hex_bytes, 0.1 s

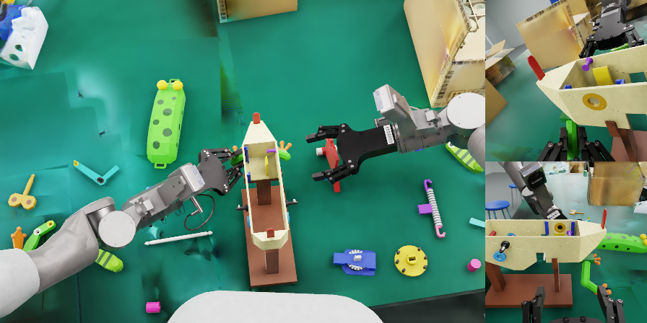R 78 879 485, -96 27 -9, -10 0 100, 70. L -57 905 501, 82 15 55, 46 39 -79, 15. Camera 1010, -5 88 48, 100 6 0

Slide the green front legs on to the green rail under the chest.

80080080080080080001C8018137F7800800800FFF
